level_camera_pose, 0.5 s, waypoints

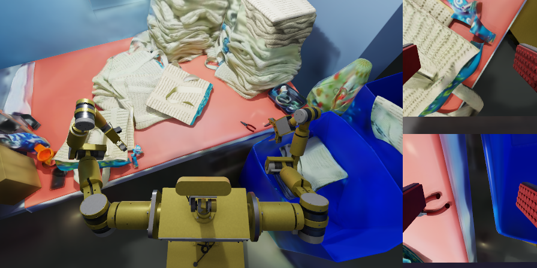R 380 1149 620, -35 91 20, 25 29 -92, 83. L -441 994 478, 2 100 1, 72 -1 -69, 83. Camera 1192, -2 88 47, 100 2 0
R595787405465591520525529408083 L390749370502600501572499431083

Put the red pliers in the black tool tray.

R584782415462589526463512408083
